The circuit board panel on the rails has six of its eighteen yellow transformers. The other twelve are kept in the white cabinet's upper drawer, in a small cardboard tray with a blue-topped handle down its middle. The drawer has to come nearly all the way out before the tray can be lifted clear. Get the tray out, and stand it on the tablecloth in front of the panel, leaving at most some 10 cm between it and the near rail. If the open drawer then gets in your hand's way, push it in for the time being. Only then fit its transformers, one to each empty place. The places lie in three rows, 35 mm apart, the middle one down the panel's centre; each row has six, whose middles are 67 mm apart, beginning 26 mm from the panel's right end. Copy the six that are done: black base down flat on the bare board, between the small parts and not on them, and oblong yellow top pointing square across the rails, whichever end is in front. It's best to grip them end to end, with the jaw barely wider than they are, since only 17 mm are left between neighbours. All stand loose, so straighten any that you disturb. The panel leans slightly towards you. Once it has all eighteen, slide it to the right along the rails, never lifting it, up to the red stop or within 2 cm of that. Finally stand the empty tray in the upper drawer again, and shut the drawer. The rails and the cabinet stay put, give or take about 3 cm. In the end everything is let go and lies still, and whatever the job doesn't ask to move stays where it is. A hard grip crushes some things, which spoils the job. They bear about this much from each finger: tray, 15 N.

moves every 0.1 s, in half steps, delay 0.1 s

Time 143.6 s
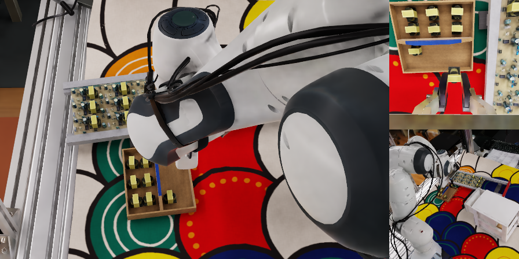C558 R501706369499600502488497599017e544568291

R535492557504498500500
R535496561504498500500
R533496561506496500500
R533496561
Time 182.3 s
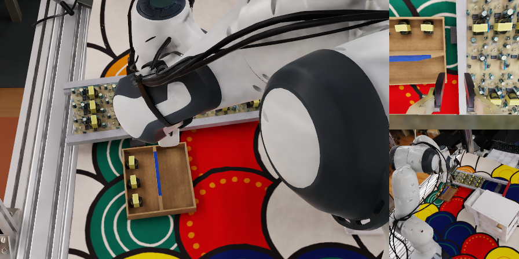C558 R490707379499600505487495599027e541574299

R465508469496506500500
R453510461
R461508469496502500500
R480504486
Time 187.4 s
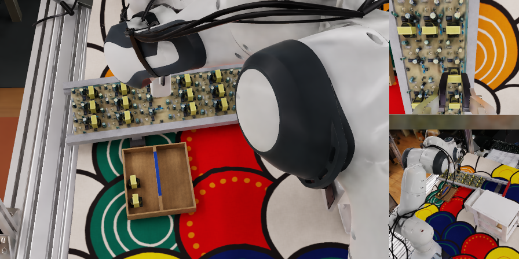C558 R486707407498599510483490598017e539587312

R500516506
R500512504
R500512504
R500514504
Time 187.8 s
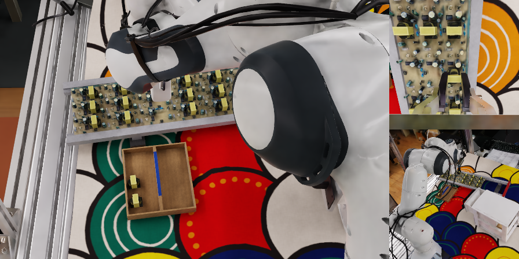C558 R486710408498599510483489598017e539589313

R500508504
R500502504
hold
hold
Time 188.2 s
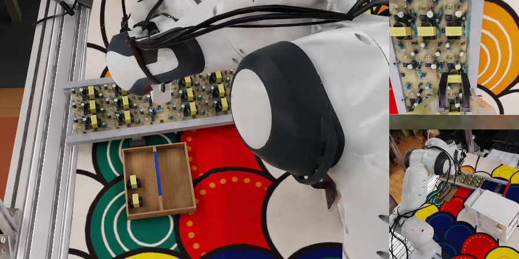C558 R486711408498599510483489598017e538590314

hold
R502500502500500500514
R500500502500500500505
hold
hold
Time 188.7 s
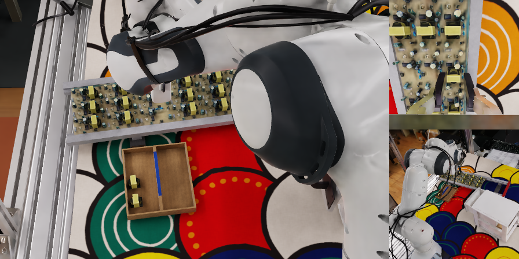C558 R486711408498599511483489598023e538590314

hold
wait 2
R500480498
R500462494
R497458466
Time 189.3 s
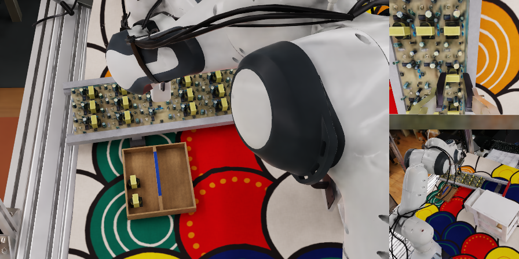C558 R486709409498599511483489598022e539589313

R493472436496498500500
R491488430
R491496438498500500505
R491504436496500500505
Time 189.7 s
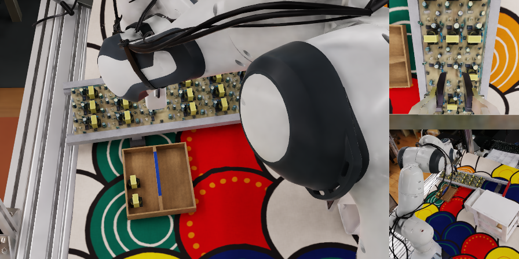C558 R485704398498600509482491598023e539582307

R487512426
R491506450
R495504452498500500500
R493506442496500500500
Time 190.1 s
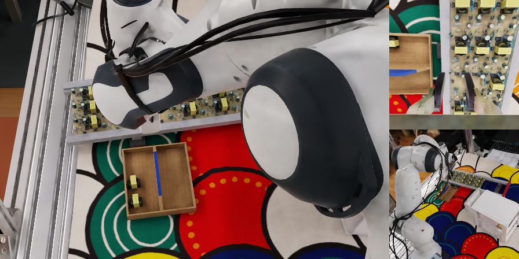C558 R482706386499600507481493598027e539577302

R487510424494500500500
R491504448
R493504454498500500500
R493506450
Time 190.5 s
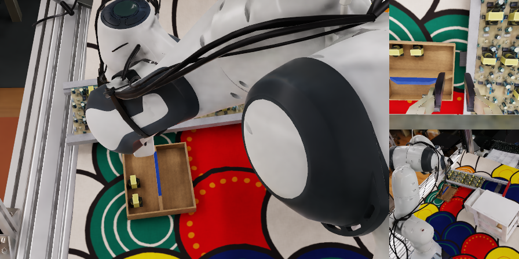C558 R480707374499600504481496598027e538574298

R491508438496500500500
R493502450
R499502472
R498502478
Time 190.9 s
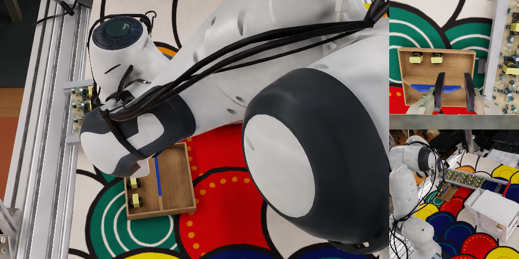C558 R479709363500600501481498598027e537572295

R496502476498500500500
R496500476
R498500482
R500500484
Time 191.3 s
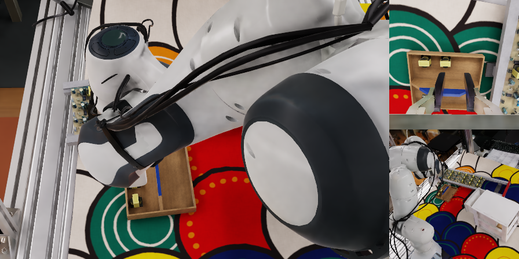C558 R478709360500600501480499598027e537571294

R498502484
R498502482
R498500484
R500498492
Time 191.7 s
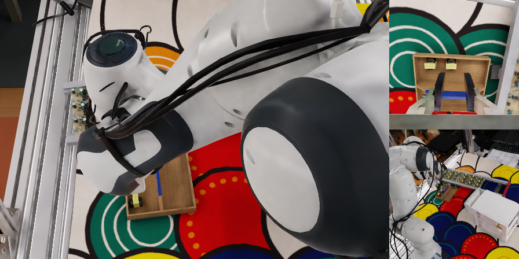C558 R477710357500600500480500598027e537571293

hold
hold
hold
R502514498498500500500
R502528498
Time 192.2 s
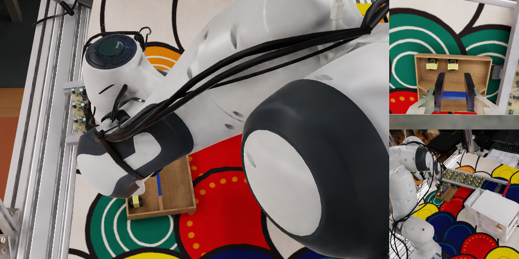C558 R477710356500600500480500598027e537571293

R502546498
R500552502
R500544502
R500532504
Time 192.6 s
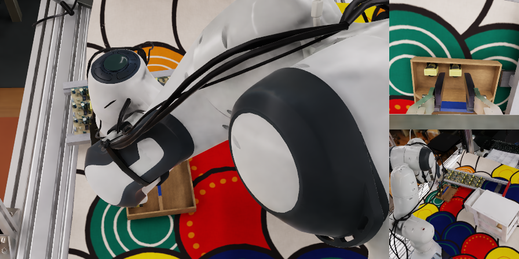C558 R478719355500600499480501598027e535574298

R500518504
R500512502
R498506502500498500484
R500504502500498500484
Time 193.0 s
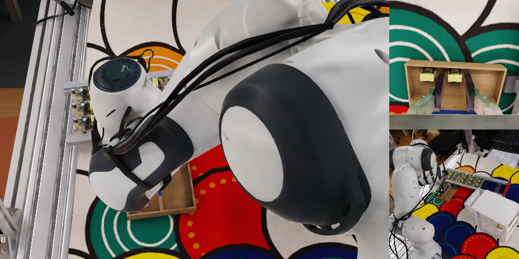C558 R478722356500600499480501598023e534577300

R500502502500498500492
R500502500500500500494
R500502500500500500494
R500502500500500500494
R500484500500500500504
R500464500
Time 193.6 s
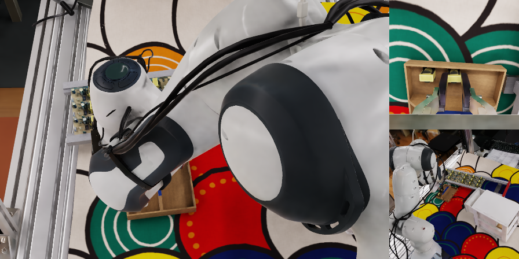C558 R477722356500600500480500598017e535575298

R502422500
R504394496
R510420522502500500500
R515462548
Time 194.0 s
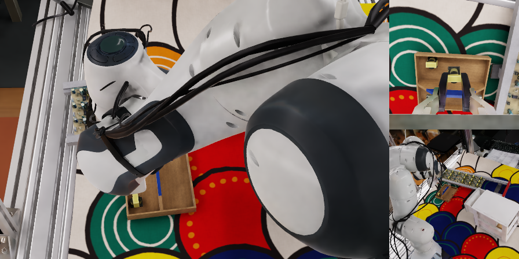C558 R478704358500600501480499598017e538570293

R517494564502502502500
R519496568504502500500
R515490564506500500500
R515498564504500500500
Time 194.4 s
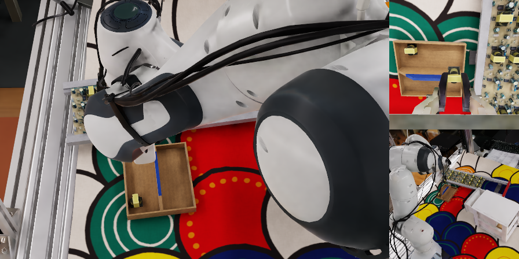C558 R481703370499600504481496598017e539571294

R511502546
R513500546502500500500
R511496552504500500500
R519496572506502500500
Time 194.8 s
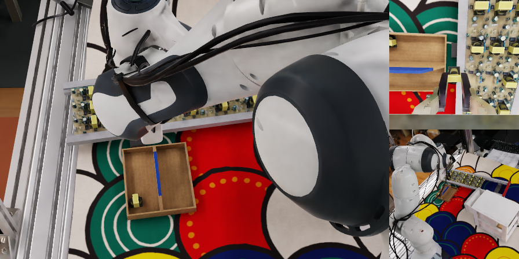C558 R484703381499600506481494598017e540574299

R513502548
R507506540502500500500
R507508540504500500500
R511512552
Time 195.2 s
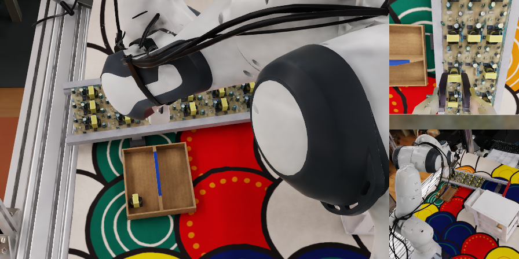C558 R487704393498600509482490598017e541578304

R509514542
R502504522502500500500
R502508508
R500516502
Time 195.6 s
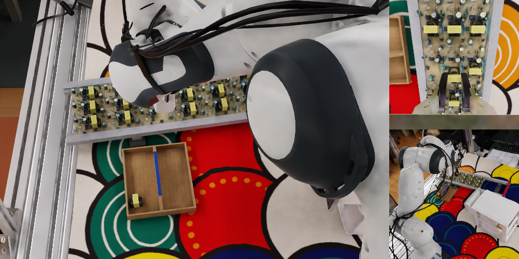C558 R488706399498599511482489598017e541582308

R498520502
R498516504
R498510504
R498512502
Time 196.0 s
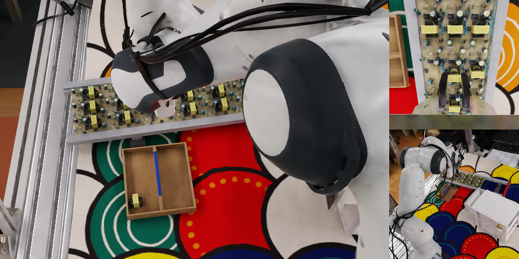C558 R488710399498599511482489598017e540584309

R500514504
R500512504
R500504504
hold
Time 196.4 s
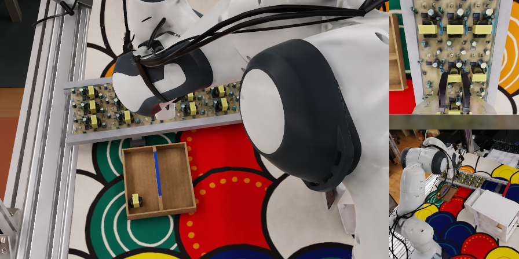C558 R488712399498599511482489598017e540585310

hold
hold
R498500500500500500514
R498500500500500500505
hold
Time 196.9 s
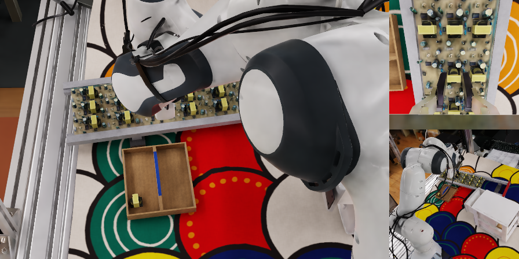C558 R488712400498599511482489598024e540585310

hold
hold
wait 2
R502484498
R502470496
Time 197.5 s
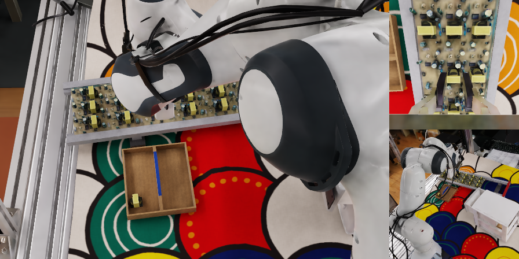C558 R488712400498599511482489598023e540584309

R499456468
R493456442496500502500
R489478424494500502505
R489500426494500500505
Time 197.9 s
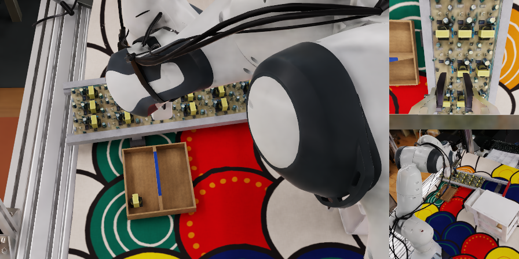C558 R487703391498600510482490598024e540578304

R489514434
R487510436496502500500
R489504432
R489504434496500500500
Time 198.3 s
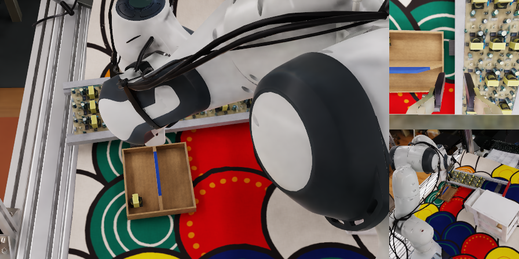C558 R485706377499600506483494598027e540574298

R487508432496500502500
R489508432496500502500
R489506434496500500500
R489506438
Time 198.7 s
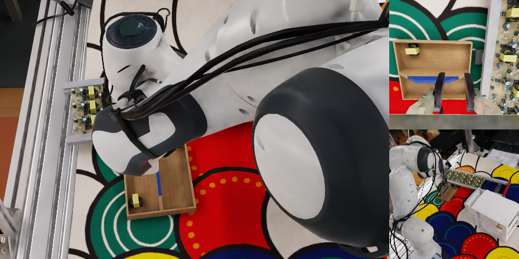C558 R482708363499600504483496598027e539570293

R489504446496502500500
R493506454
R495504462
R495502472498500500500
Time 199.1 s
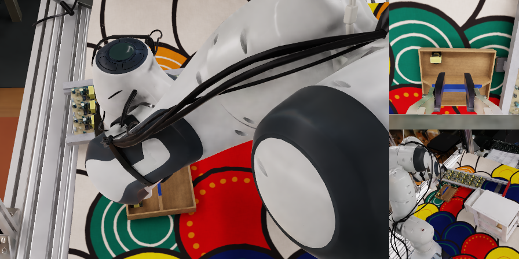C558 R481709354500600502483498599027e538568290

R494502476
R496500482
R498500482
R498500482
